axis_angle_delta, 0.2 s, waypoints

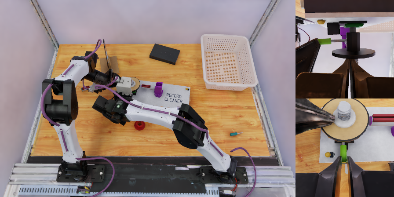R 319 112 128, 89 -17 -43, -17 -98 3, 10. L 382 132 145, 1 -75 -66, 100 -1 4, 0. Camera -171 17 974, 50 1 -87, 1 -100 0

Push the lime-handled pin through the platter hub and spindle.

right position: 0.8 -0.1 0.0; rotation: 0.86 0.07 -0.50 0.8; gripper: 0.0
left position: -0.6 0.6 -1.0; rotation: 0.77 0.62 0.15 3.2
